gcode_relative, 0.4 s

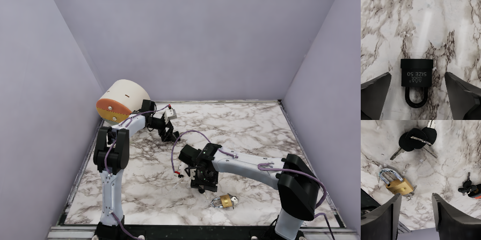R 191 -69 77, 7 -2 -100, 98 -17 8, 48. L 479 107 63, 17 -84 -52, -97 -23 6, 83. Camera -106 35 824, 66 3 -75, 1 -100 -3

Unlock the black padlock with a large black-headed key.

T1 G91 G1 X2.8 Y15.8 Z-3.4 A-1.3 B0.4 C16.1 S47.9
T2 G91 G1 X0.0 Y0.0 Z0.0 A0.0 B0.0 C0.0 S83.8
